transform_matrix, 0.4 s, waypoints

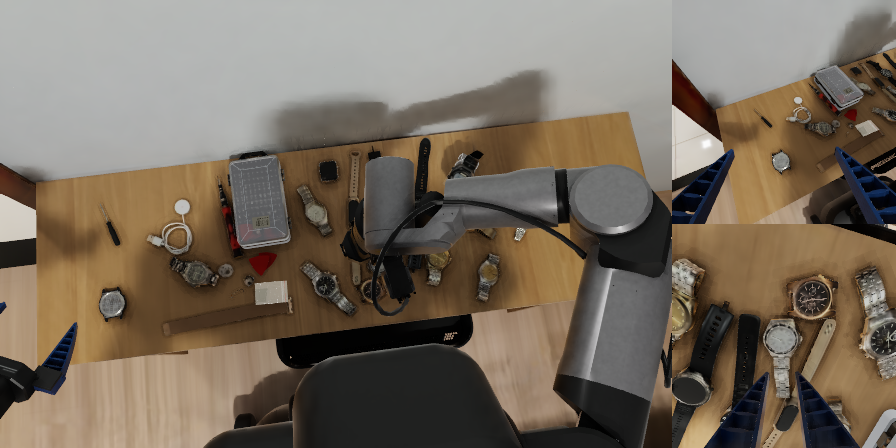R 332 -80 40, 1 0 -100, -26 96 0, 25. L 243 407 261, 74 -31 -59, -38 -92 1, 101. Camera 151 8 1031, 22 -3 -97, -13 -99 0
right matrix: -0.965 -0.263 0.006 0.332 -0.263 0.965 0.000 -0.080 -0.006 -0.001 -1.000 0.040; gripper: 0.025
left matrix: 0.552 -0.384 0.740 0.243 -0.221 -0.923 -0.314 0.407 0.804 0.010 -0.595 0.261; gripper: 0.101

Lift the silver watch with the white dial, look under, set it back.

right matrix: -0.966 -0.260 0.004 0.331 -0.260 0.966 0.000 -0.081 -0.004 -0.001 -1.000 0.016
